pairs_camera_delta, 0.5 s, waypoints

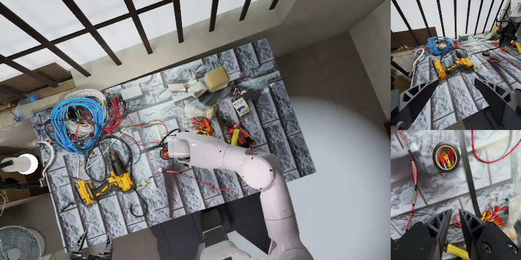R -23 85 1399, 7 9 99, 0 -100 9, 16. L -387 411 1245, 1 -74 67, 100 3 2, 90. Camera 1464, 0 -8 -100

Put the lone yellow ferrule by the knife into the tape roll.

R: position x=+156 y=-31 z=+10 rotation rx=+5.3 ry=+20.6 rz=+29.7 grip=+1
